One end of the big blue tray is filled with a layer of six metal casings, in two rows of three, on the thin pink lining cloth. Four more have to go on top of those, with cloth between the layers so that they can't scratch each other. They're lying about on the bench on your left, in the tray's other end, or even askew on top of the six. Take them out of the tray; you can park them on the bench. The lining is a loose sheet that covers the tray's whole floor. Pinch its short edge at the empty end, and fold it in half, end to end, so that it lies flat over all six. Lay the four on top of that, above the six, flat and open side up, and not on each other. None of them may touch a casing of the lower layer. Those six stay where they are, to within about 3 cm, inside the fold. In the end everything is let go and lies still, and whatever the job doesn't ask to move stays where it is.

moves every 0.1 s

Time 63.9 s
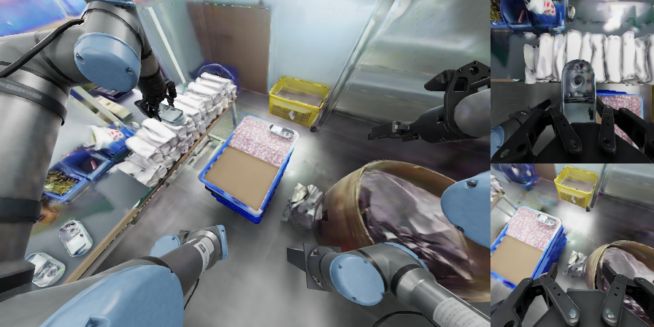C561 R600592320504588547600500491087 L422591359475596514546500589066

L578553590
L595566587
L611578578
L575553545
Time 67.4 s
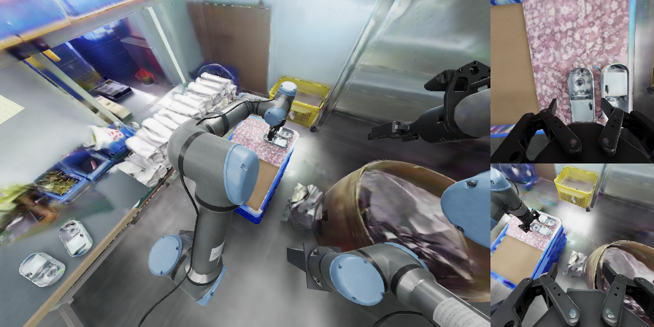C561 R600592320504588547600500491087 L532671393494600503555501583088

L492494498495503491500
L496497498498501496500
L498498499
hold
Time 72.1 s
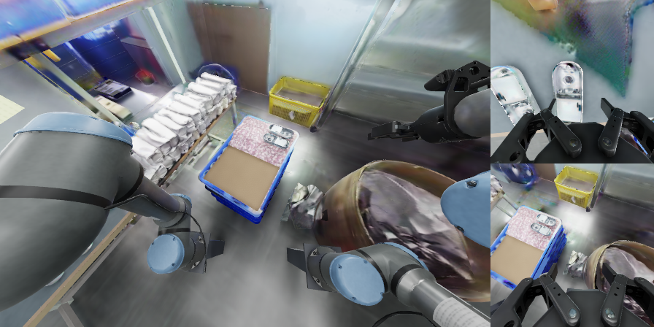C561 R600592320504588547600500491087 L316649255500600500557500582088

L492511481
L499504496
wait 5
L500502499
L500503499
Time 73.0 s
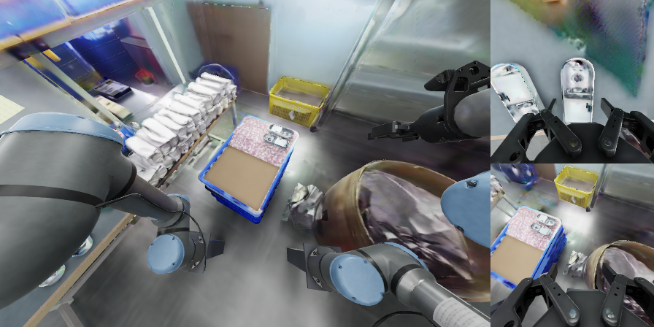C561 R600592320504588547600500491087 L315651252500600500557500582088

L501503499
L501502499
L501502499
L500502499
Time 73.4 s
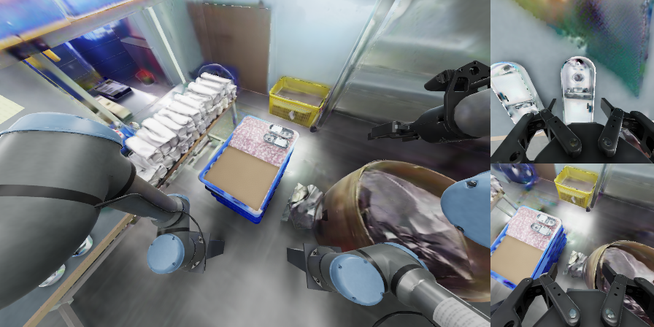C561 R600592320504588547600500491087 L315652251500600500557500582088

L500502499
L500503499
L500503500
L500503500
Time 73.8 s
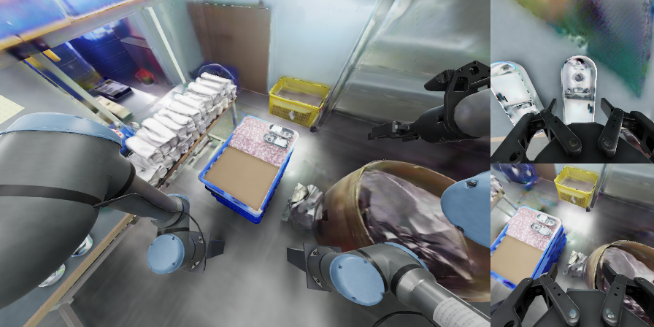C561 R600592320504588547600500491087 L315653251500600500557500582088

L500503500
L501503500
L500503500
L500503500
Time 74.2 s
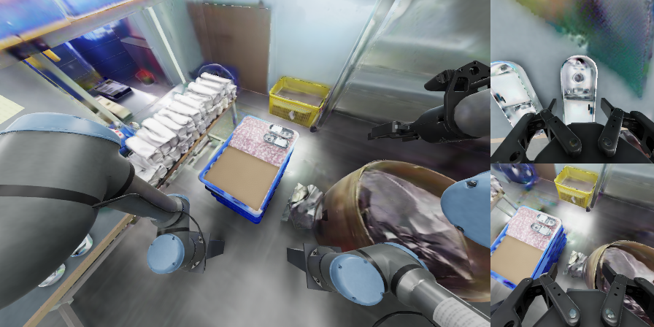C561 R600592320504588547600500491087 L315654251500600500557500582088

L500503500
L500503500
L500503500
L500503500
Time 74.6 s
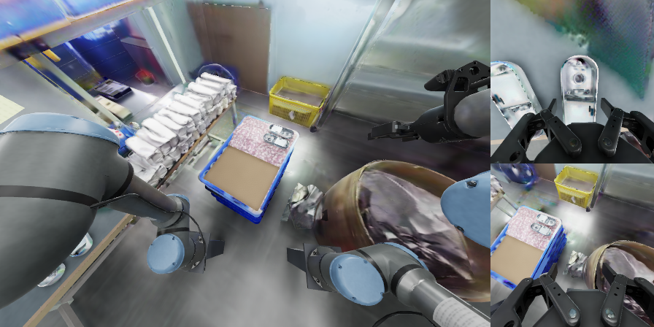C561 R600592320504588547600500491087 L315655251500600500557500582088

L500502500
hold
hold
L500500500500499500466
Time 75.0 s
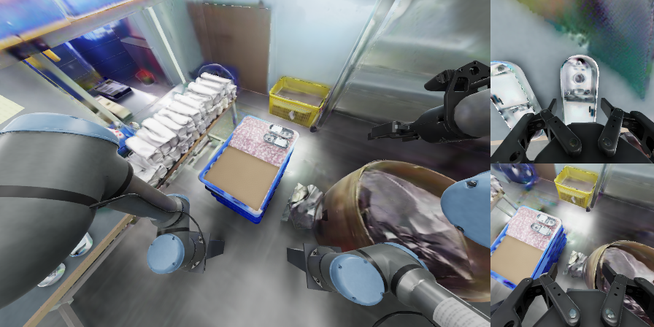C561 R600592320504588547600500491087 L315655251500600500557500582088

L500500500500499500466
L500500500500500500467
L500500500500500500482
L501497500500500500489
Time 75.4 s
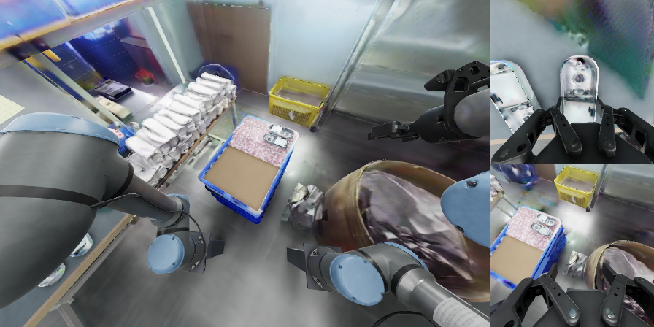C561 R600592320504588547600500491087 L315655251500600500557499582066

L500498500499500501489
L501497500500500500489
hold
hold
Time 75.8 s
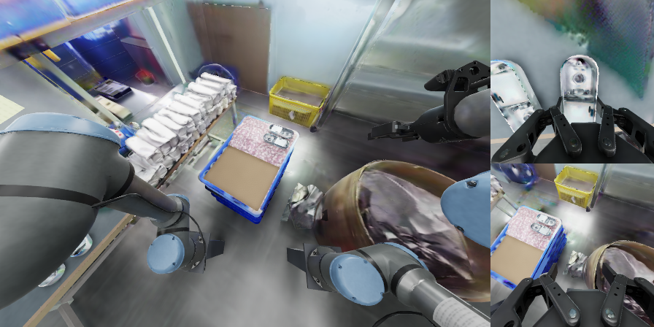C561 R600592320504588547600500491087 L316655251500600500557499582066

hold
hold
L499487500
L500476500
L509462509
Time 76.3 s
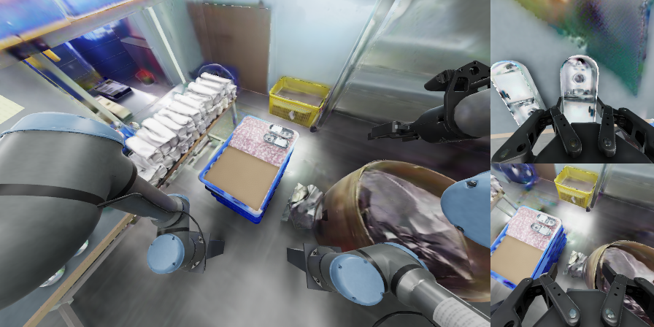C561 R600592320504588547600500491087 L316649251501600500557499582066

L519458517
L531458527499499501490
L536462531
L540464534
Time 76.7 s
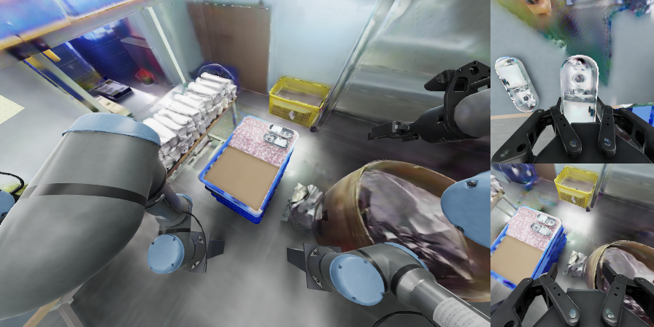C561 R600592320504588547600500491087 L327634261500600500556500583066

L539465534500499500490
L539464534
L539464534500498500490
L539464534
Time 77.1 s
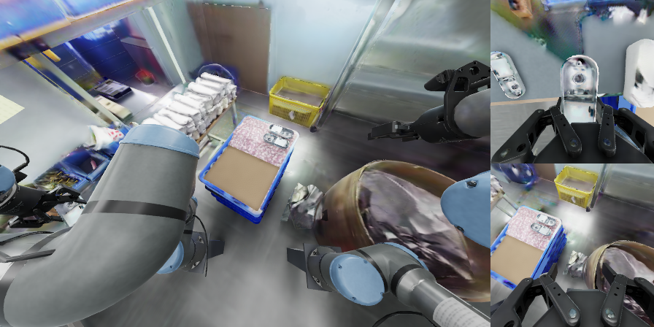C561 R600592320504588547600500491087 L341621274500600500555500584066

L539465535
L538465536
L538465536500499500490
L536465537
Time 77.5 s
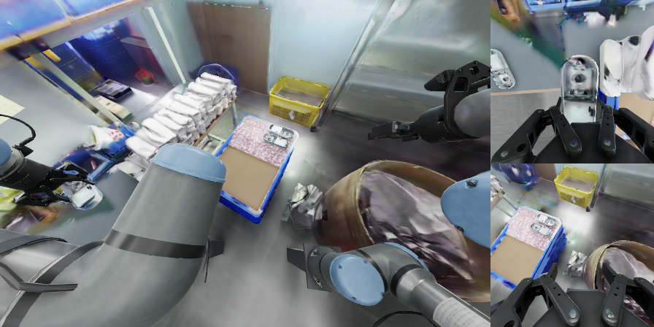C561 R600592320504588547600500491087 L355609288500600500554500584066

L536465538500498500490
L535465539
L534465539
L534465540500499500490
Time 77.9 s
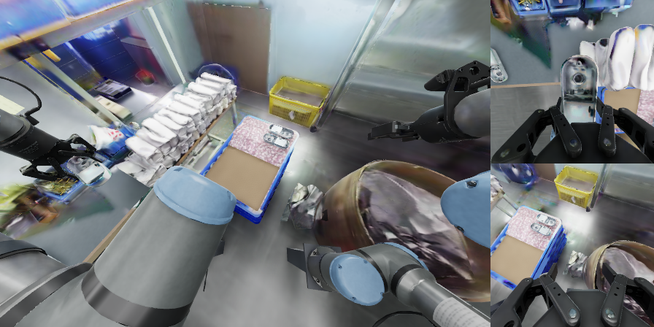C561 R600592320504588547600500491087 L367595302500600500553500585066

L534466540
L533467539
L532467538500499500490
L526473531
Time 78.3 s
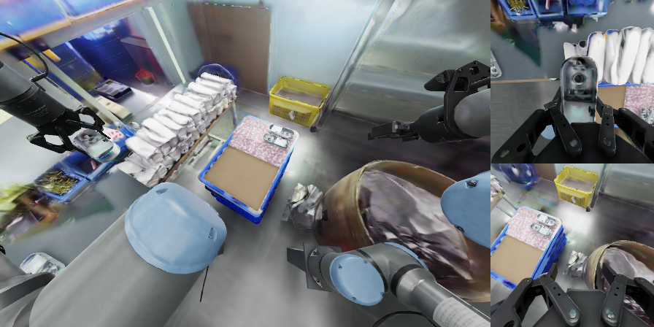C561 R600592320504588547600500491087 L379583317500600500551500586066

L521480524
L511490512
L505496505
hold
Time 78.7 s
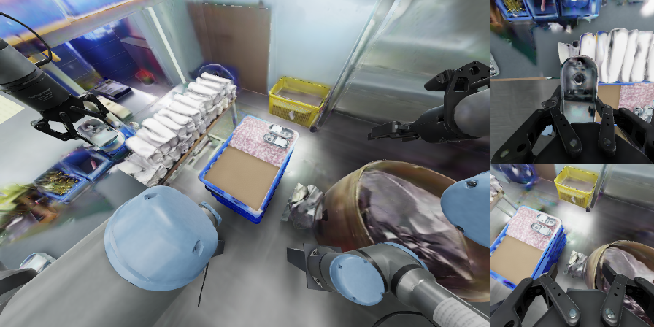C561 R600592320504588547600500491087 L383579321500600500551500586066

hold
L500500505
L502500521
L505499544
L512501568
L524506587
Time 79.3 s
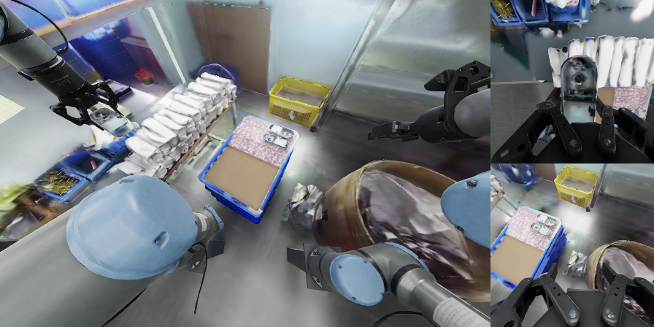C561 R600592320504588547600500491087 L385579339500600500551500586066

L541514603500499500490
L561522613
L583531617
L604540612
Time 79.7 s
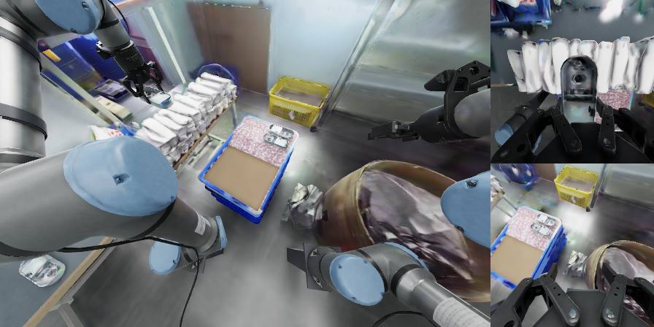C561 R600592320504588547600500491087 L409588381500600500550500586066

L572529568
L580532558
L596538556
L586534548
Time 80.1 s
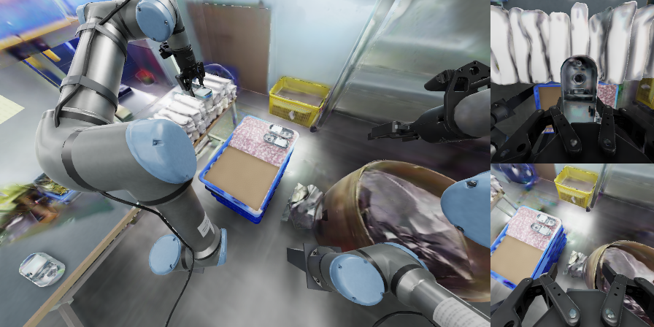C561 R600592320504588547600500491087 L442601405500600500550500586066

L579533534
L580533527
L595539528
L559525514
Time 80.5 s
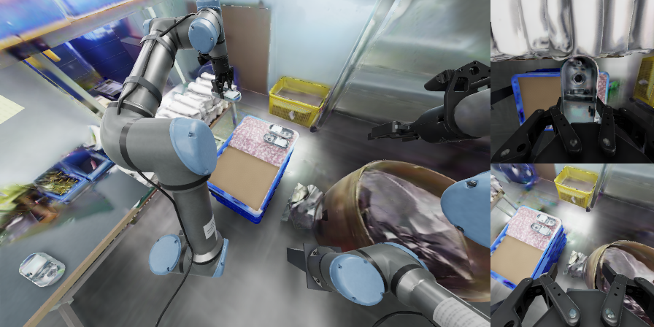C561 R600592320504588547600500491087 L470613416500600500550500586066

L526511505
L506503501
hold
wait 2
L507514508
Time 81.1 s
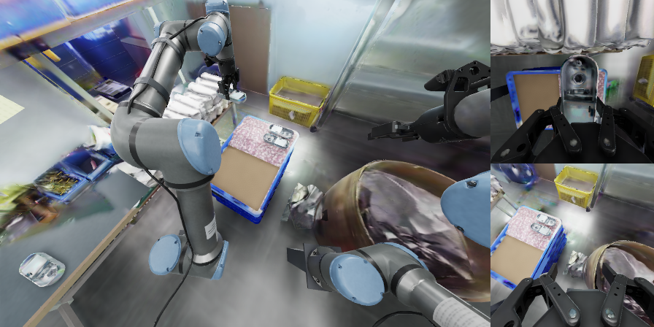C561 R600592320504588547600500491087 L474615417500600500550500586066

L525550526
L549597545
L567634551500499500490
L547594532
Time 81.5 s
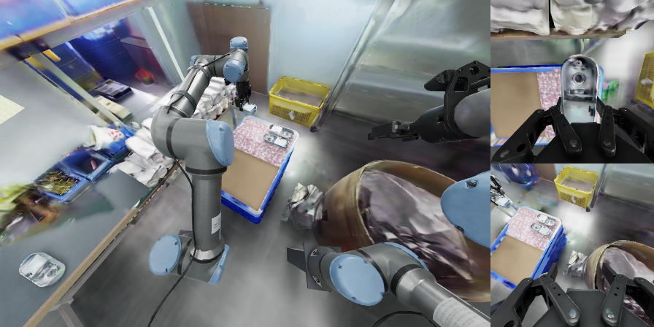C561 R600592320504588547600500491087 L491650432500600500550500587066

L547596522
L545594516
L546597512
L521544504
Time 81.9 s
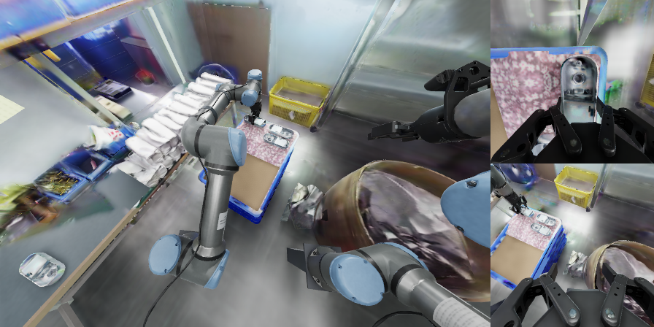C561 R600592320504588547600500491087 L506682437500600500549500587066

L505510501
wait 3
L500504500
L500508500
L500507500500500500514
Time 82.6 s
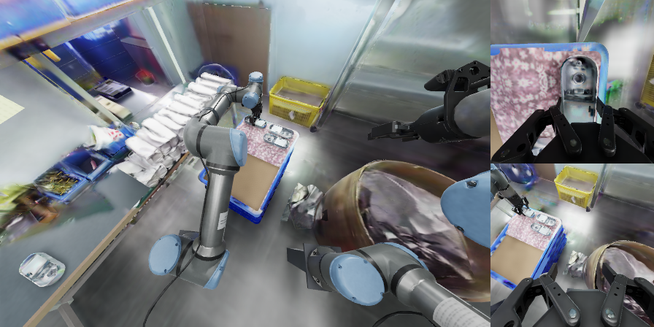C561 R600592320504588547600500491087 L507684438500600500549500587066

L500505499500500500513
L500502499500500500513
L500501499500500500505
L500487500
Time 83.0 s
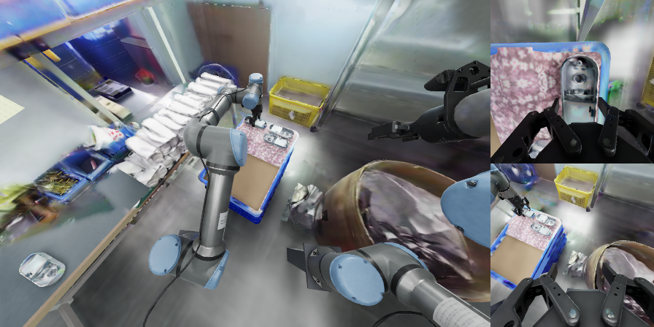C561 R600592320504588547600500491087 L507685437500600500549500587079

L500475500
L494459494500499500510
L487452486500499500510
L479447479500499500510
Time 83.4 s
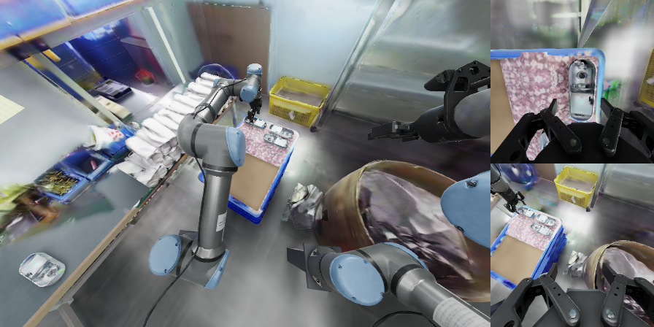C561 R600592320504588547600500491087 L504671434500600500549500587088

L476448476
L475447476
L476446476
L477447478
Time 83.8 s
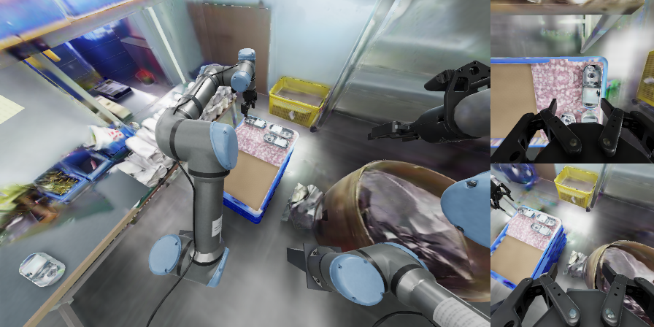C561 R600592320504588547600500491087 L496651426500600500549500587088

L478448478500499500500
L482458482
L485467486
L492484493
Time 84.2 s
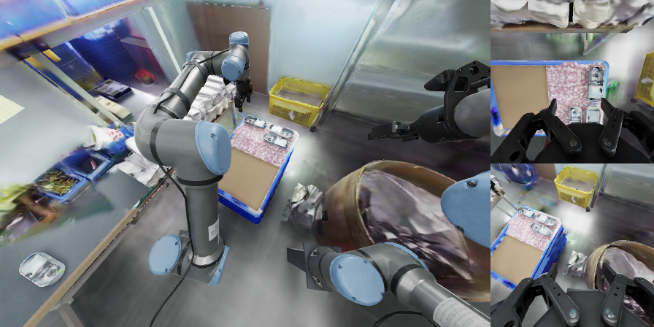C561 R600592320504588547600500491087 L489637420500600500548500588088

L496493497
hold
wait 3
L492496499
L470488497
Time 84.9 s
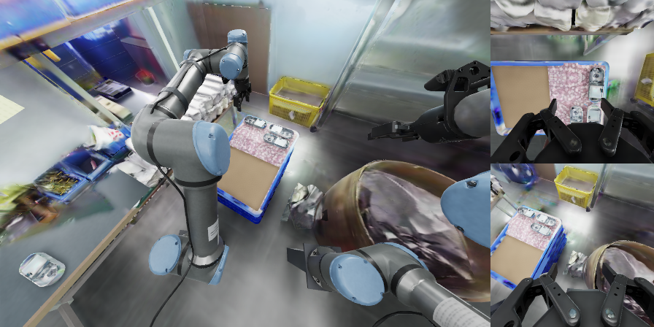C561 R600592320504588547600500491087 L487635419500600500548500588088

L438476492500499500500
L406465483
L382456469500498500500
L367452451500497500500
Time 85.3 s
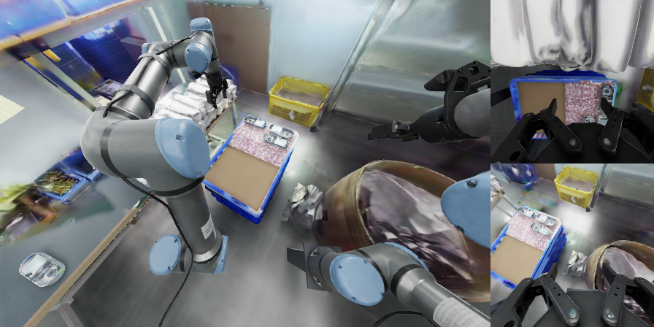C561 R600592320504588547600500491087 L452622410500600500546500589088

L361453432500497500500
L412471451
L417474439500499500500
L412476417500498500500
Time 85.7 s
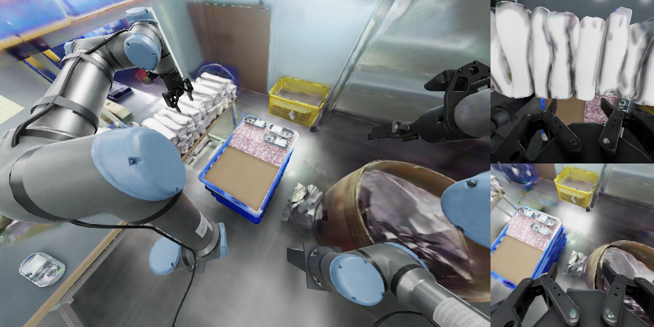C561 R600592320504588547600500491087 L414610387500600499544501590088

L424479427
L439485422501498500500
L443491406500498500500
L435492372500497500500
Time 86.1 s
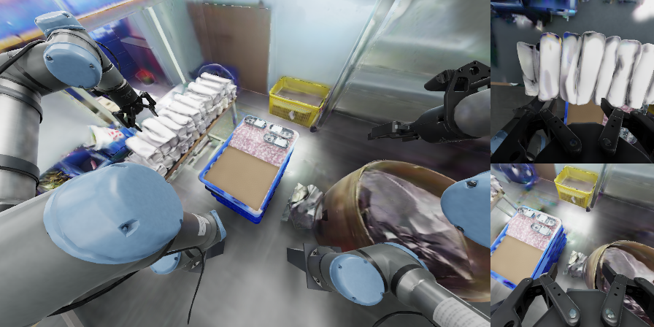C561 R600592320504588547600500491087 L389604352500600500541500591088

L459503380500497500500
L477511392
L491517406500497500500
L500520424
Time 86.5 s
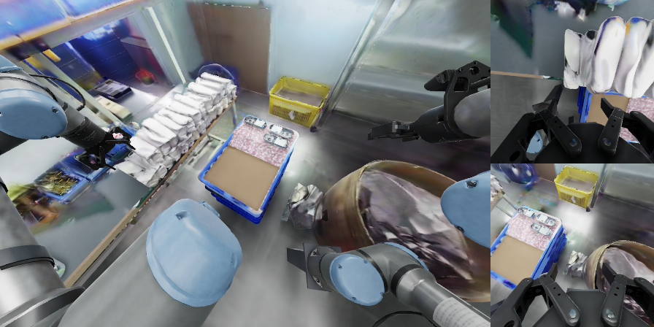C561 R600592320504588547600500491087 L381608313500600500538500592088

L505520441
L506517459500499500500
L504511476
L502505490
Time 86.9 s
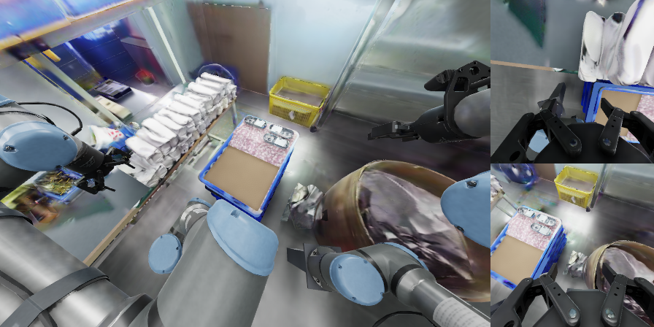C561 R600592320504588547600500491087 L383614298500600500537500593088

L500502498
hold
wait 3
L493501500
L473505498
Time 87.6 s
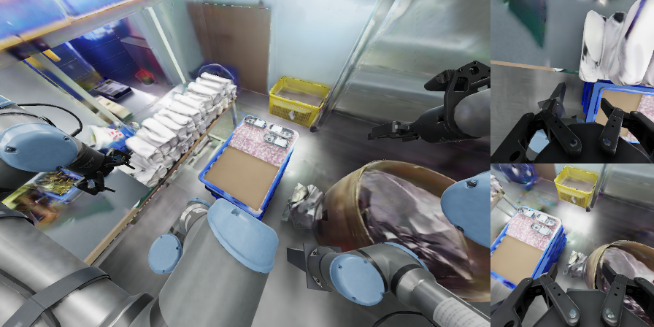C561 R600592320504588547600500491087 L382614298500600500537500593088

L444511492500499500500
L417518481500498501500
L398526466500497501500
L388534446
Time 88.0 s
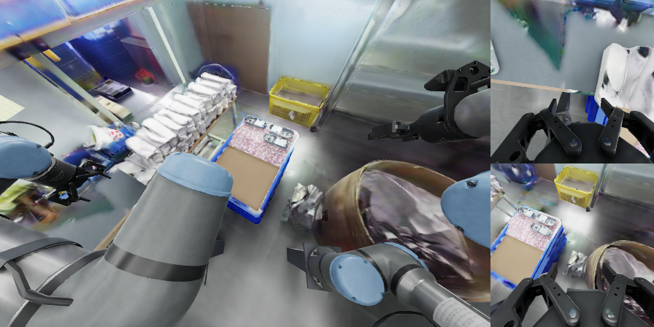C561 R600592320504588547600500491087 L351622289500600500535500594088

L387541426500497499500
L395545408
L410548396500497500500
L429547393500497501500
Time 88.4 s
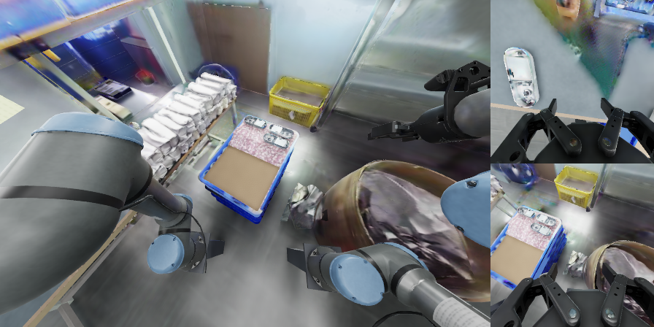C561 R600592320504588547600500491087 L315639254500600500532500595088

L449543400
L467535419
L482522448
L493509477
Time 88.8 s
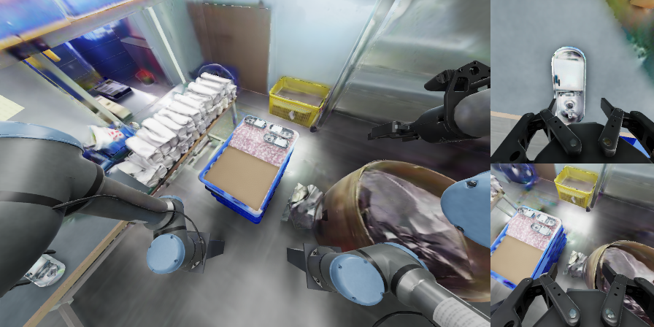C561 R600592320504588547600500491087 L304651228500600500530500595088

L498501494
hold
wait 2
L493499498
L482499496
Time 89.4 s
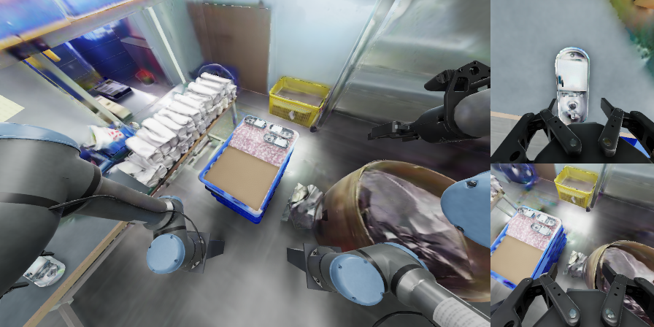C561 R600592320504588547600500491087 L302651226500600500530500595088

L478500495
L487501498
L497501500
hold
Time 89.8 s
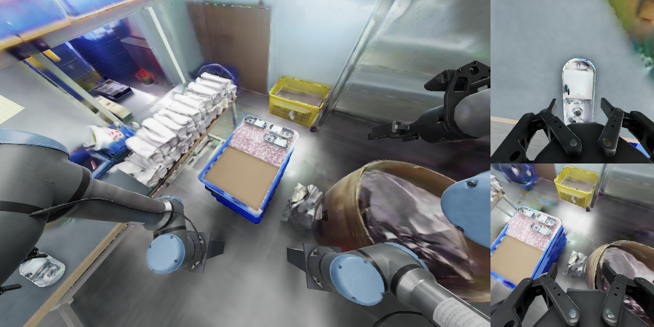C561 R600592320504588547600500491087 L298651225500600500530500595088

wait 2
L500501501
L500502500
L500503500
L500504500
L500503500
L500503500
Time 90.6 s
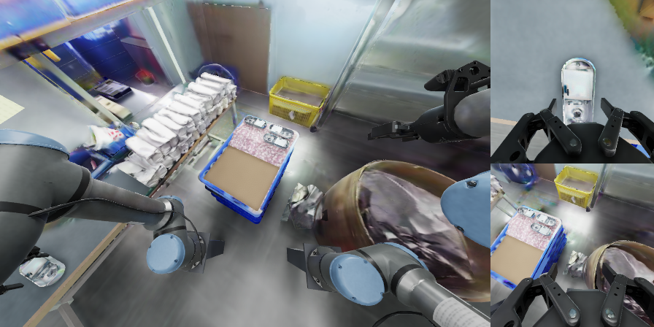C561 R600592320504588547600500491087 L298652225500600500530500595088

L500503500
L500503500
L500503500
L500503500
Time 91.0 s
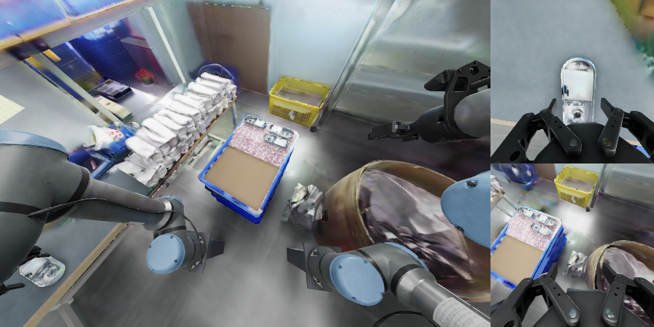C561 R600592320504588547600500491087 L298653226500600500530500595088

L500504500
L500504500
L500504500
L499503500
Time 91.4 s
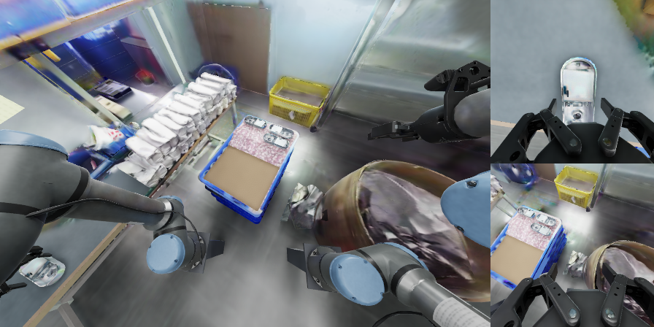C561 R600592320504588547600500491087 L298654226500600500530500595088

L499503500
L500503500
L500503500
L500504500
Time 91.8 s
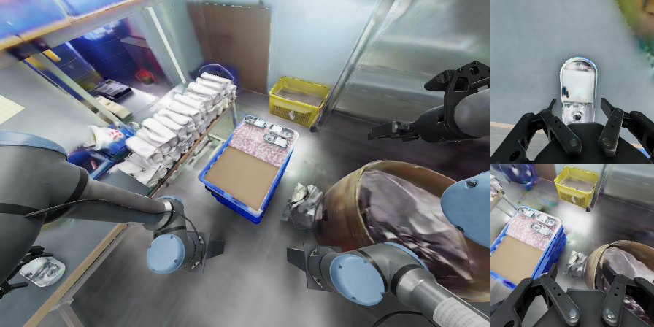C561 R600592320504588547600500491087 L298655226500600500530500595088

L499504499
L500503500
hold
hold
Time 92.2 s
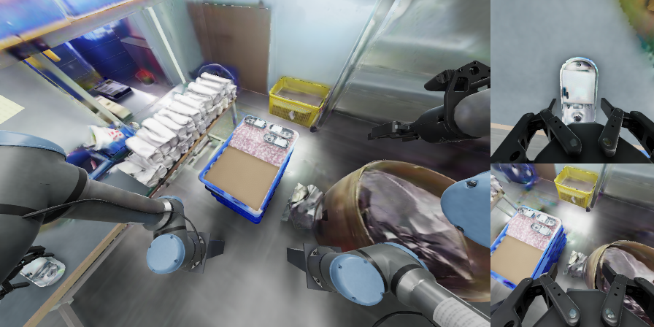C561 R600592320504588547600500491087 L298655226500600500530500595088

L500500500500500500466
L500499500500500500466
L500499500500500500467
L500499500500500500482
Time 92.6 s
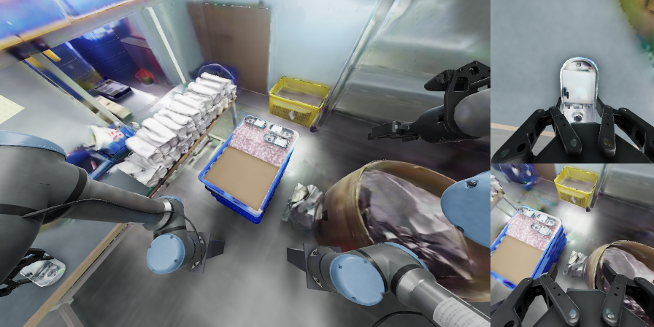C561 R600592320504588547600500491087 L298655226500600500530500595066

L500499499500500500489
L500499499500500500489
L499488499500500500489
L499477500
L510463506
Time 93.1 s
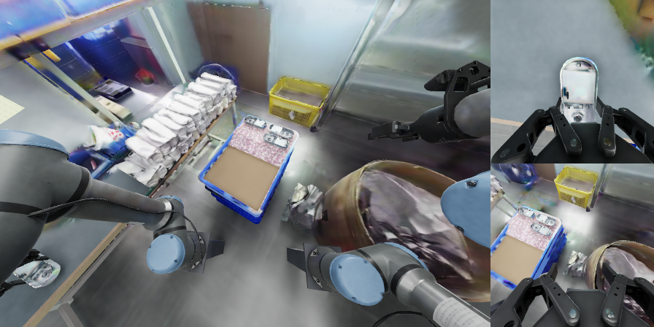C561 R600592320504588547600500491087 L298650226500600500530500595066

L521459512
L533459521
L538463525
L542466529500501500490
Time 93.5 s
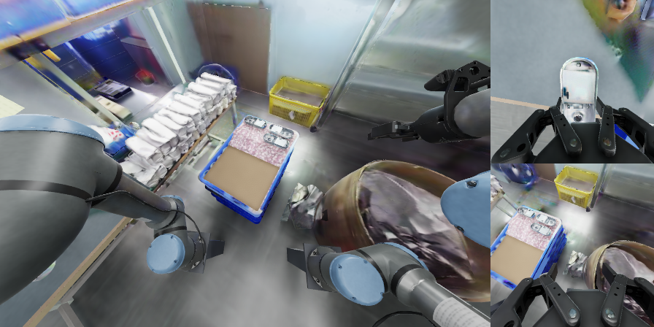C561 R600592320504588547600500491087 L310635233500600500530500595066

L541467531
L539467534
L537467536
L535467538
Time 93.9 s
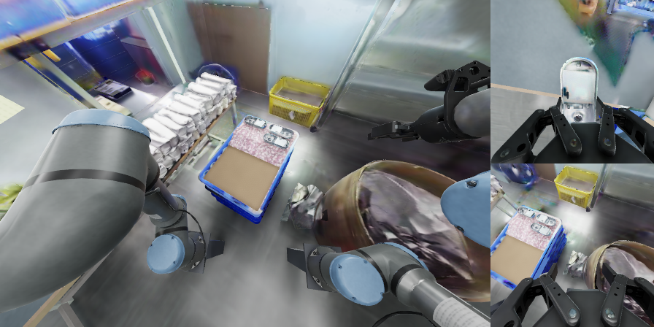C561 R600592320504588547600500491087 L324623246500600500531500595066

L533466538500501500490
L533466539
L533466539
L533467539
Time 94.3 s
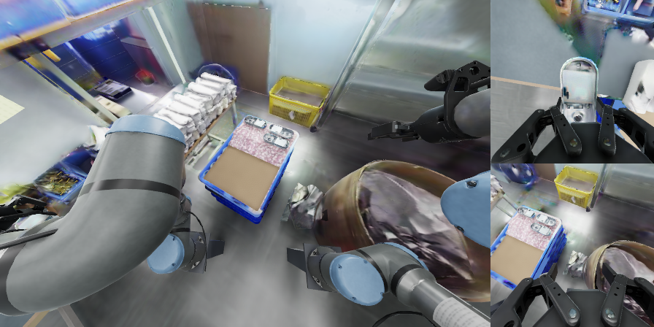C561 R600592320504588547600500491087 L336611261500600500532500595066

L533467539
L533467539500501500490
L533466539
L532467537
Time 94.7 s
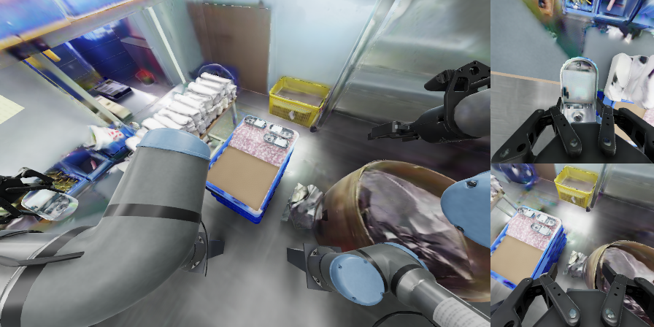C561 R600592320504588547600500491087 L348598276500600500532500595066

L531468537
L525474530
L519480523
L509491511
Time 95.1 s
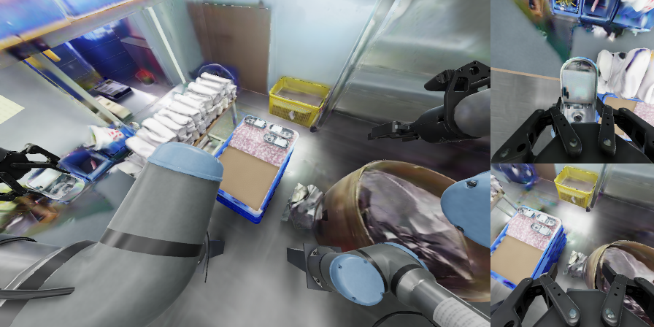C561 R600592320504588547600500491087 L357589286500600500532500595066

L504497505
L500500500
hold
L500501503
L501502512
L504505525500501500490
